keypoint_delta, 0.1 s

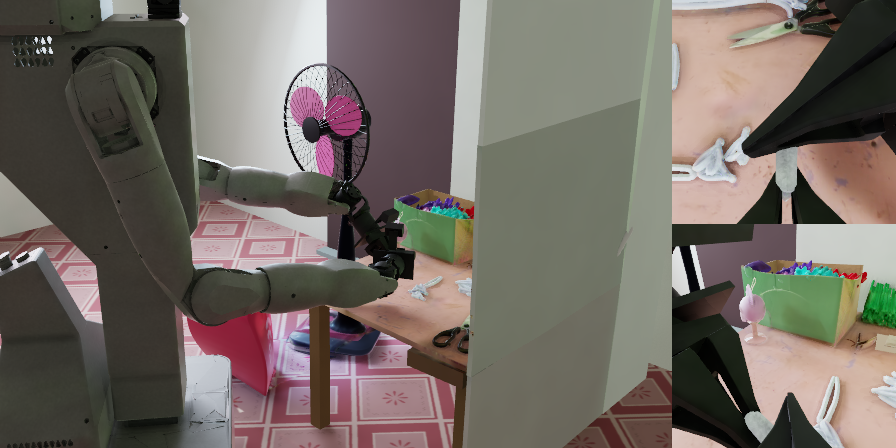R 166 753 1833, 29 9 95, 96 0 -29, 0. L 144 778 1842, 55 64 -54, -70 1 -71, 6. Base. Camera 879, 0 34 94, 100 0 0

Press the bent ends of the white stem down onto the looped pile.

R500500499496502501496502501 L501500501503499504496499496 B500500500
